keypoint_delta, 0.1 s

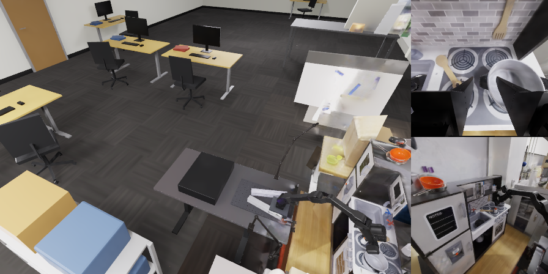R 1072 1418 643, 61 72 -31, -45 -1 -89, 42. Camera 1508, 0 64 77, 100 0 0

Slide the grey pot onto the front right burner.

R503508499502500504498499496
